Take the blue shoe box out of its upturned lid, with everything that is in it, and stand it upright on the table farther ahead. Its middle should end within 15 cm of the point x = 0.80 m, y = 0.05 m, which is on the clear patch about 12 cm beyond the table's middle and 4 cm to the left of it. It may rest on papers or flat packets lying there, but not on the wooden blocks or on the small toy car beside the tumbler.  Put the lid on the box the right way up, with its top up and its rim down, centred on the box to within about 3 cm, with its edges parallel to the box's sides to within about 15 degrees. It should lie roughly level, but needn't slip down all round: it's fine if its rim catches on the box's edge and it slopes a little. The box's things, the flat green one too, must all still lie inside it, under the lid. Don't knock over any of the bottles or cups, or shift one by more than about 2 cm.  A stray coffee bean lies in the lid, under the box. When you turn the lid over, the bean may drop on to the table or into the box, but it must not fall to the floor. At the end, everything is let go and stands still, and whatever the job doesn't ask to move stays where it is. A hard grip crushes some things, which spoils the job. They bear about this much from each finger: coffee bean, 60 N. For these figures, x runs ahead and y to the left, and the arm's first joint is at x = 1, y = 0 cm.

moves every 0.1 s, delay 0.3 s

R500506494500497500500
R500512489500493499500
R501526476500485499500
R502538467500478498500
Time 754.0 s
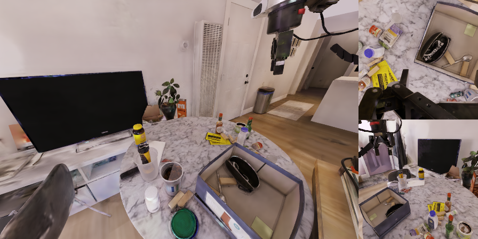C527 R579514347515599497448505415088e659444271

R504549455501472498500
R507556448501468498500
R509560445502465498500
R511561445502463498500
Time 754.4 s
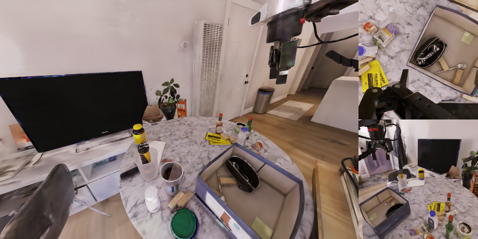C527 R577521341518598497460504408088e660445270

R512561446502463499500
R511561448502463499500
R511560449502463499500
R509560449502463499500
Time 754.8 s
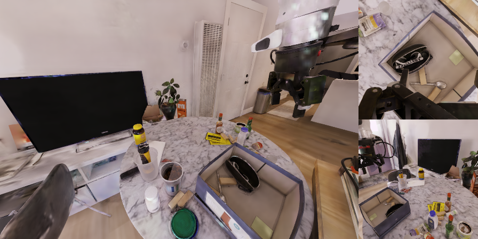C527 R577540323522598502493503400088e665446267

R509561452501464499500
R508562455501466498500
R509565465500470498500
R508568473500474498500
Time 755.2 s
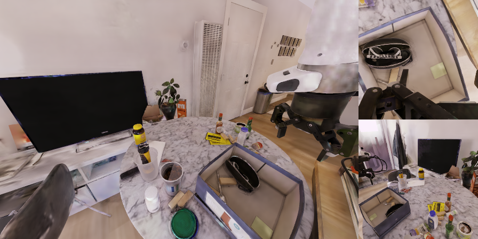C527 R579559306522597510530503405088e669446267

R510570488500482498500
R511571498500488498500
R511570506499493499500
R511569511500497499500
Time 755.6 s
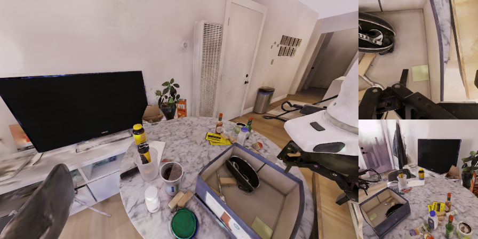C527 R581576294519597516554503416088e667446269

R509560511
R507552508
R503541504
R500534503
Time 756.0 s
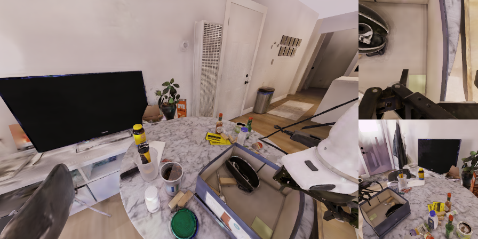C527 R585598296518596519563504422088e647444275

R496521501
R494512501
R493505502
R493501504
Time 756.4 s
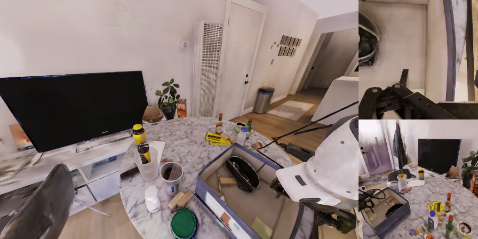C527 R589611297520596519563502423088e632446285

R494500505
R495499505
R496500504
R497500502
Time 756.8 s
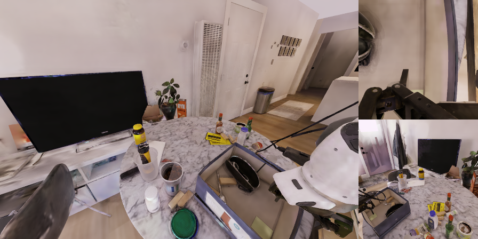C527 R588613296520596518563501422088e627447288

hold
hold
hold
hold
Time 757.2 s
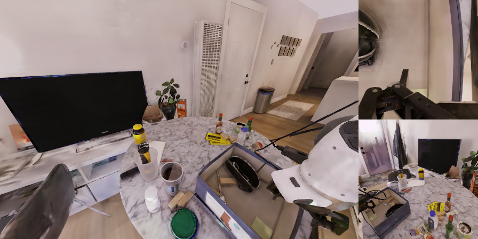C527 R587613297519596518562502422088e627448288

hold
R500500500500500500460
R500500500500500500460
R500500500500500500460
R500500500500500500460
R500500500500500500460
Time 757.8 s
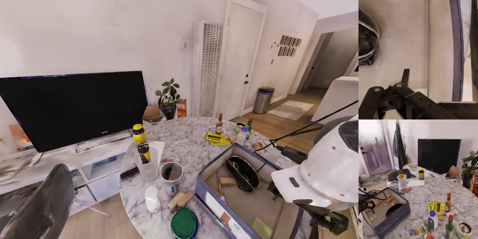C527 R587613297519597518562502422081e627448289

R500500500500500500460
R500500500500500500460
R500500500500500500462
R500500500500500500471
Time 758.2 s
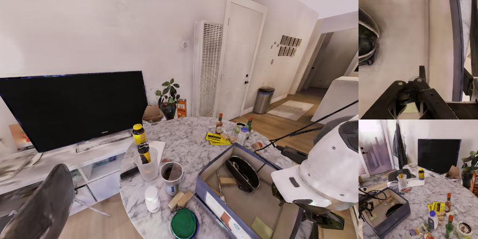C527 R587613297519597518562502422043e627448289

R500500500500500500480
R500500500500500500489
hold
hold
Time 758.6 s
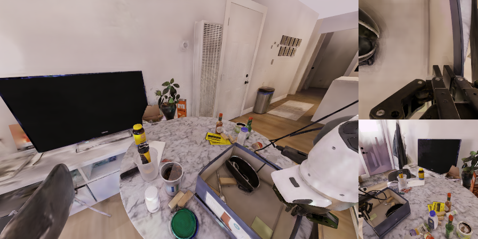C527 R587613297519597518562502422007e627448289

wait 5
R500493501
R499487502
R498471503
R499457505
R501445505
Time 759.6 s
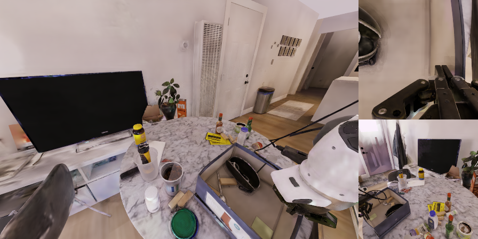C527 R587613297519597518562502421004e628447288

R504438503503497500496
R506443502503497501496
R507450502503498502496
R507465502502499502496
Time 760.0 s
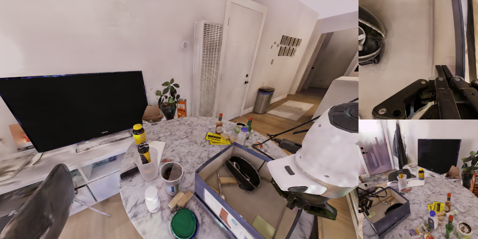C527 R585605298520597515561499421004e636445281

R507477501
R506485499
R505489498
R504490497
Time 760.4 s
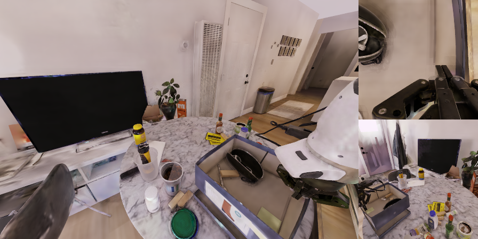C527 R585594299520596518562502422004e651444273

R502491498
R500492500
R500495501
R500498501
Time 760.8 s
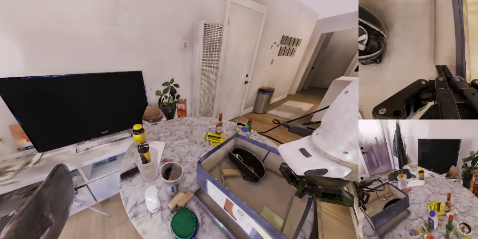C527 R586592299520596517562501421004e654444271

hold
hold
hold
hold
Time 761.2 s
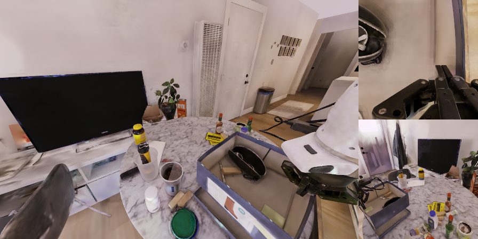C527 R586590299519597518562503422004e658444270

hold
R499492500
R498482500
R491464511
R482448522
R468447542501501502496
R458453557501503502496
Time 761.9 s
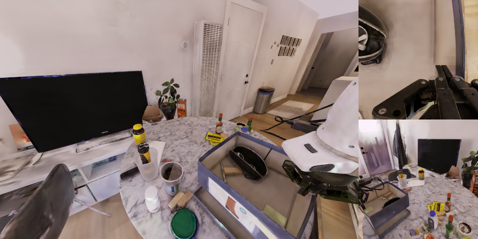C527 R587589299520596517562501422004e659445270

R451470572501503500496
R448485581502504498496
R445499585501504497496
R442507585500503496496
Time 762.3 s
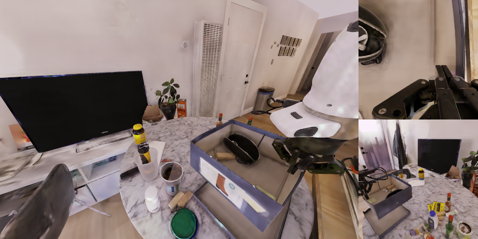C527 R579574309517597516561503421004e663445269

R439511585500503496496
R437512586500503496496
R436512586500503496496
R437512586500503496496
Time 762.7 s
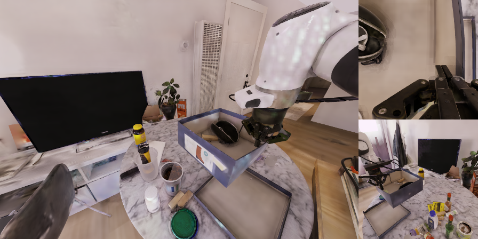C527 R566569331517597517557504418004e649444278

R437512587500503497496
R437512587501503497496
R438514588501503497496
R438515588501503497496
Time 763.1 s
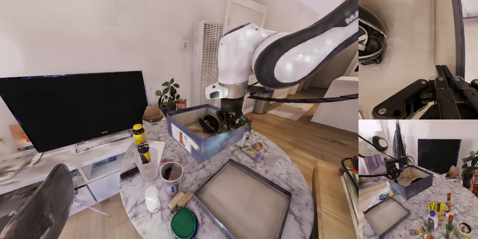C527 R550569354518597515554503416004e631448293

R439521586501502497496
R440526585501502497496
R444536580501503497496
R447545577501503497496
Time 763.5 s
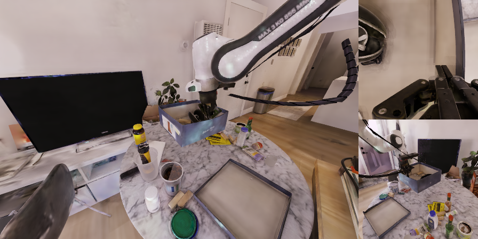C527 R535569376518597514551503414004e616457308

R456560564501502497496
R465572552501502497496
R477581535
R486585524
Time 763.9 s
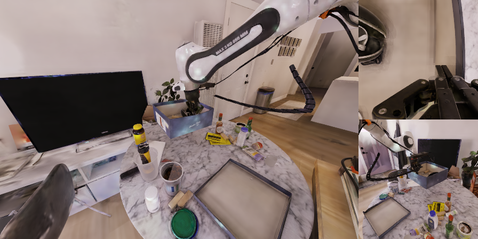C527 R521573396519597514549502413004e603474320

R492578516
R493569514
R494556514504500500496
R494547513504500500496
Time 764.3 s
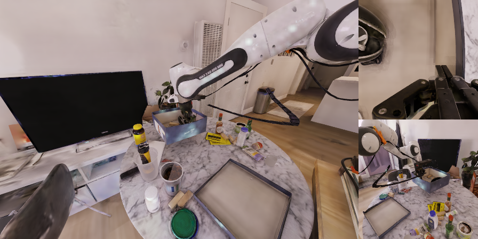C527 R515592403522597511548499412004e594492328

R495539512504500500496
R496535512504501500496
R496532511504501501496
R497531511505501501496
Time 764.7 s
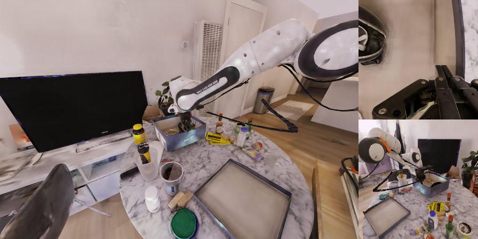C527 R515604404522597510548498412004e592500330

R498527510505501500496
R499524509504501500496
R499522509504501500496
R498521509504501500496
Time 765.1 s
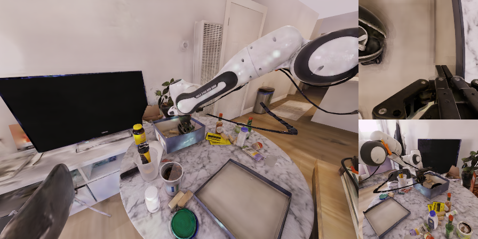C527 R514608404522597511548499413004e591503330

R498521509504501500496
R499521509504501500496
R499519507504501500496
R499514505
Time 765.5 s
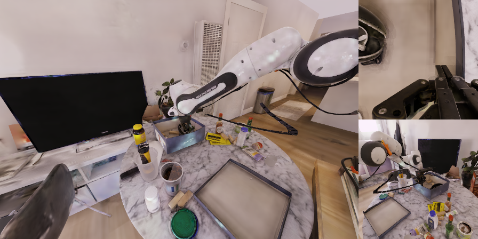C527 R514608404522597511549499413004e591503330

R499506503
R500502501
R501502500
R501502500
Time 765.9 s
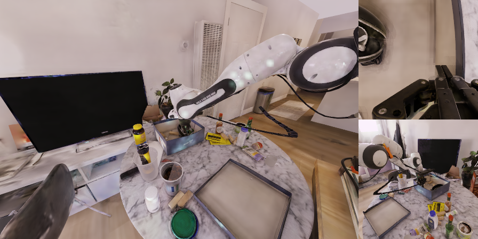C527 R514613406521597514548502412004e590506331

R501502500
R501502500
R501502500
R501502500
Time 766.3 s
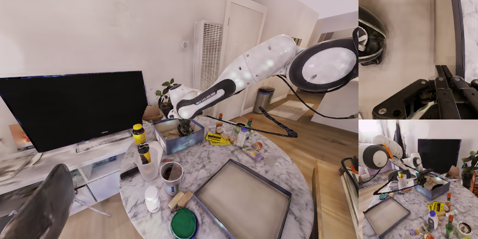C527 R513613407521597514548502412004e590507331

R501502500
R501502500
R501502500
R501501499500500500540
R500500499500500500540
R498491497500500500540
R496482495499500500540
R490461491499500500540
R488442487499500500540
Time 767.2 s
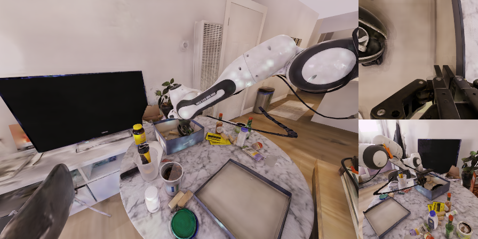C527 R514613407522597515548503412013e590507331

R492426474498499498540
R496417463497499498540
R512429441497499497536
R529445423496498497527
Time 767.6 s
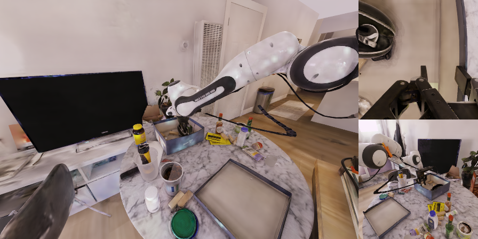C527 R511608408520597517548505412044e590506330

R548468407496497495518
R560483400497496495509
R568491397498496496500
R573495395499496496500
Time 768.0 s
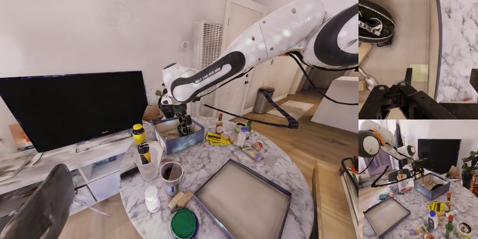C527 R507588397520596518549506413083e592491324

R576495396499495497500
R575493398500495497500
R574491401500495498500
R572490403501495498500
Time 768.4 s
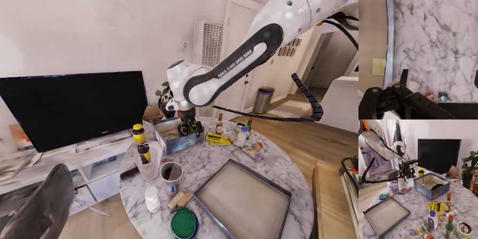C527 R518587372522596517552503414088e600471314

R571490406501495498500
R570490408502495498500
R569491410502495499500
R569491412502495499500
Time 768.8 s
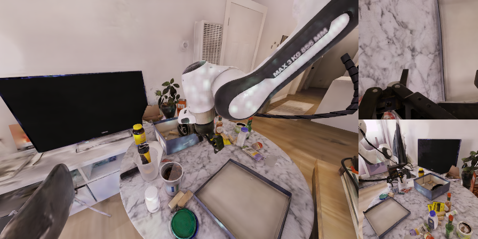C527 R532588345524595518555501417088e611458302

R569494415502496499500
R570497417501497499500
R570507424501497499500
R570516431
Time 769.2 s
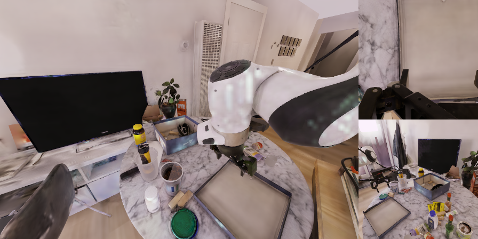C527 R546588319525595520560501420088e621451292

R567532449
R564544464500499500500
R557554485
R551561499
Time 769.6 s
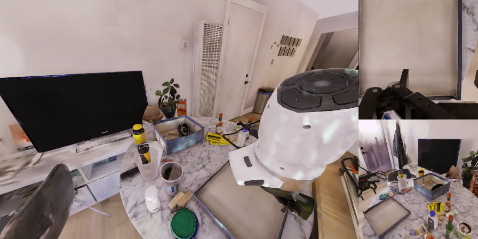C527 R560593296525594522563502422088e628447284

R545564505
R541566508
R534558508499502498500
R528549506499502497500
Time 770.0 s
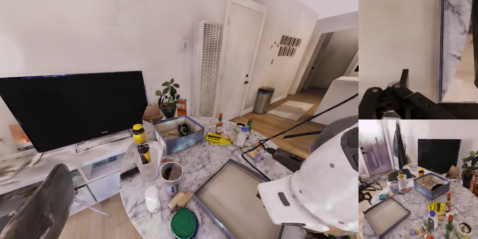C527 R573608289523594524564504423088e623449285

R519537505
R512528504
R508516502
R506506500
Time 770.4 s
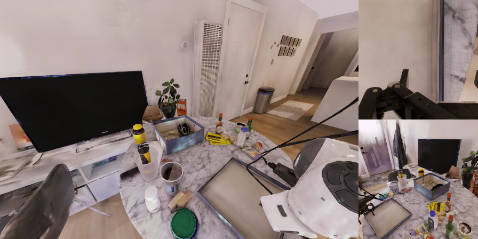C527 R582626292525594522563502422088e608458293

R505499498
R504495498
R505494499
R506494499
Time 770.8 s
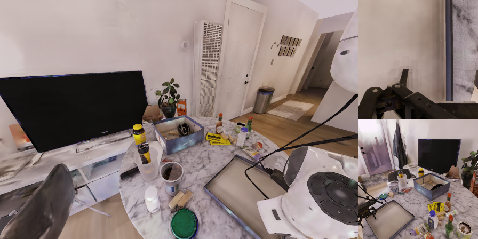C527 R584633293526594522562501422088e601463296

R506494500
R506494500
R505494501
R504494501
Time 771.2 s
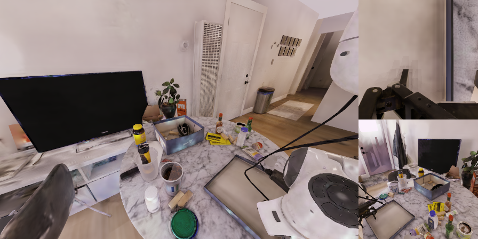C527 R583633293526594522563501422088e600463296

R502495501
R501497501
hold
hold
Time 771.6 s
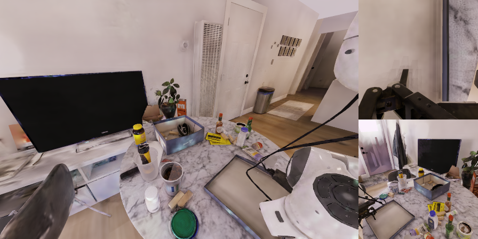C527 R585632293526594522563501422088e601463295

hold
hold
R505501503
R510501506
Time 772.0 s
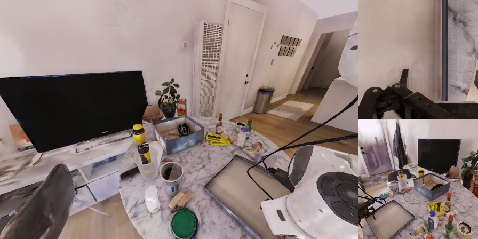C527 R585631293526594523563502422088e602462295

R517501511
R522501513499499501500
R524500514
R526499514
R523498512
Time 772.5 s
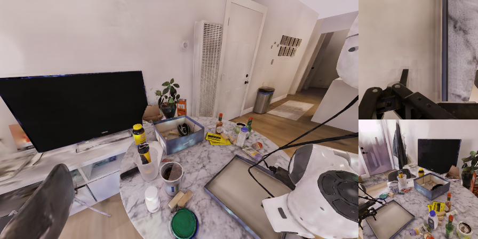C527 R588632295526594524563502423088e603462296

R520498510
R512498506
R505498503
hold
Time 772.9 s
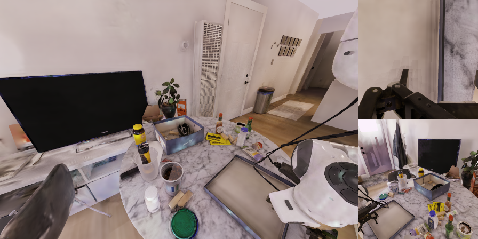C527 R596632300525594524564502423088e604461297

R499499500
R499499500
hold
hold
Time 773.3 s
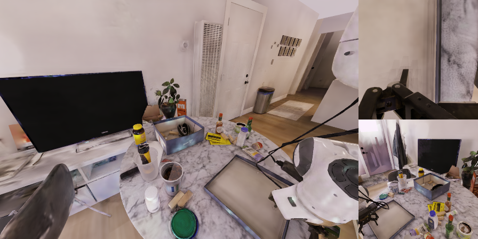C527 R598632301525594524564502423088e604461298

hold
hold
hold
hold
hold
